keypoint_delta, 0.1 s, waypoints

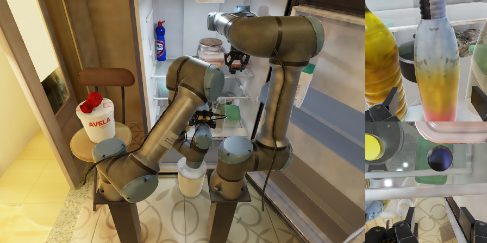R 303 492 1136, 4 100 -5, 100 -4 0, 57. L 121 723 986, 6 31 95, 100 5 -8, 88. Camera 878, 1 60 80, 100 -2 0

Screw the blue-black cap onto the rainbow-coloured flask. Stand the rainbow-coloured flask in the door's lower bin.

R504498503502500503493502504 L504504500500496502500498501
